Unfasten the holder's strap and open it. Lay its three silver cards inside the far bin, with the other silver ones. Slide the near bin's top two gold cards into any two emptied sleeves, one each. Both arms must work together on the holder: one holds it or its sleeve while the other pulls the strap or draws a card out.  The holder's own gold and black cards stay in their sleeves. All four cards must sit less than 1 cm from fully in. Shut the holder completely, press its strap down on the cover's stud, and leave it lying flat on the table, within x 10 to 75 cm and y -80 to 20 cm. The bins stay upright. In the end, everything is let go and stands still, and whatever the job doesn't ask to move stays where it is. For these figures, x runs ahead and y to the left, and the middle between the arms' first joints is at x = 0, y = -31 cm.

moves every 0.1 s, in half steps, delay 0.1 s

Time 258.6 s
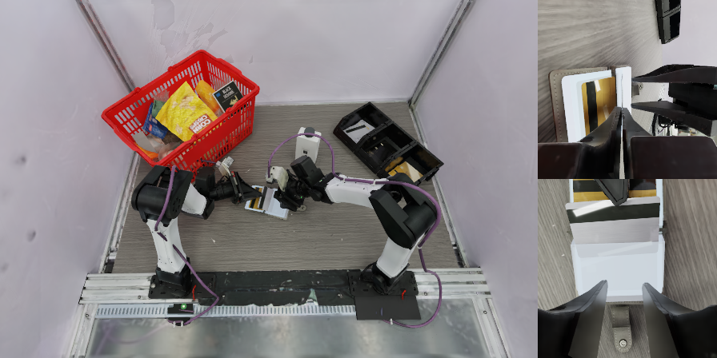C561 R504734358434572522529497596039 L486730366587528541535407489000

R517516487493502491500 L470510526502490509500
R517516487493502491500 L474512525503490510500
R517516487493502491500 L478512524501490512500
R517516487493502491500 L483514523501490512500
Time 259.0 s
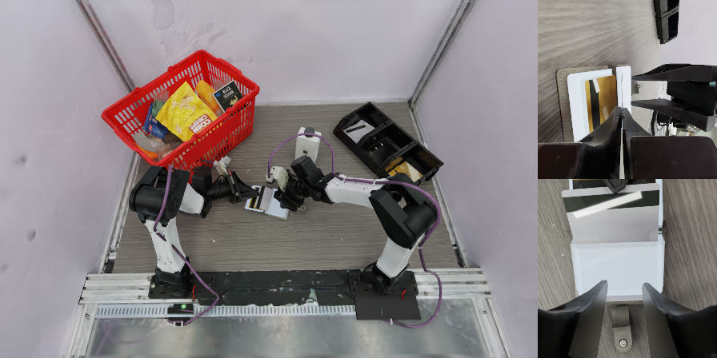C561 R504734358434572522529497596039 L484729366587527541534407489000

R517516487493502491500 L484514522501490512500
R517516487493502491500 L486514524501490512500
R517516487493502491500 L486514524503490510500
R517516487493502491500 L487514523503490510500
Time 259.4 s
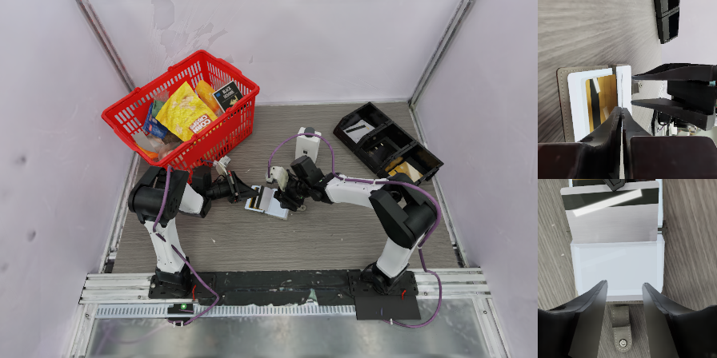C561 R504734358434572522529497596039 L484729366587528541535407489000

R517516487493502491500 L489514521502490509500
R517516487493502491500 L489516516499490508500
R517516487493502491500 L492514509496492505500
R517516487493502491500 L495512504495496504500
